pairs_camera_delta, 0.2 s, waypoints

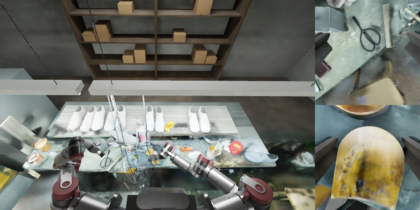R -30 511 1265, -19 42 89, 92 -24 31, 69. L -442 350 1023, 1 46 89, 75 59 -31, 82. Camera 1292, 1 -68 -73

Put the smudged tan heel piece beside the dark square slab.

R: position x=+30 y=-23 z=+5 rotation rx=+0.0 ry=+2.0 rz=+2.1 grip=-13 | L: position x=+0 y=+0 z=+0
